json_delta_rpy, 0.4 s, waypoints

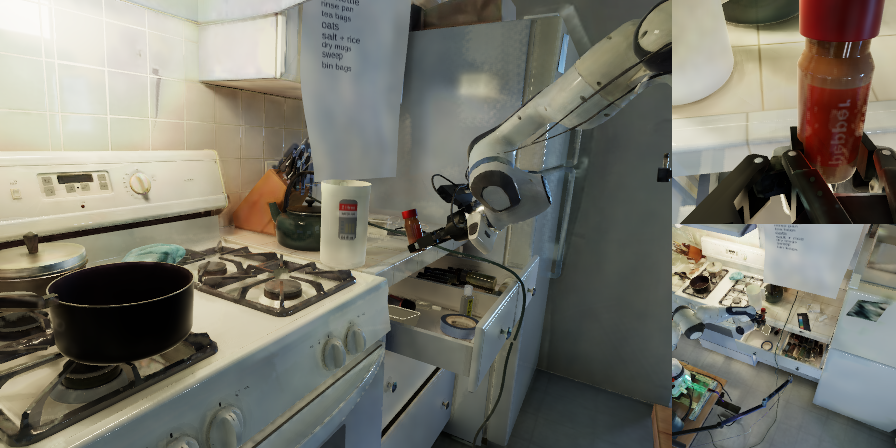R 665 -374 48, 84 -5 -54, -7 -100 -2, 40. Camera 248 643 317, 54 -82 -20, -83 -56 5

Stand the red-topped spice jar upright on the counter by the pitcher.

{"arm": {"position": {"x": 80.2, "y": -0.9, "z": 0.9}, "rotation": {"roll": -1.9, "pitch": -14.4, "yaw": 1.1}, "grip": 0.00}}
